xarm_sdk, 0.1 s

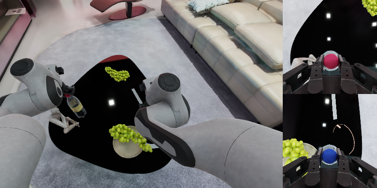R 594 -185 260, 37 3 -93, 11 -99 1, 28. L 769 224 285, 40 -2 -91, -1 -100 2, 28. Camera 217 -43 865, 60 -16 -78, -26 -97 0
right.set_servo_cartesian([593.5, -185.5, 260.0, 179.6, -21.8, 6.4])
right.set_gripper_position(279)
left.set_servo_cartesian([768.6, 224.2, 285.0, 179.0, -23.9, -0.3])
left.set_gripper_position(280)

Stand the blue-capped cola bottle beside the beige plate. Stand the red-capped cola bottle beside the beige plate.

right.set_servo_cartesian([547.4, -235.1, 254.9, 179.9, -24.0, 1.7])
right.set_gripper_position(1)
left.set_servo_cartesian([674.0, 197.7, 275.1, 179.8, -23.6, -4.7])
left.set_gripper_position(0)
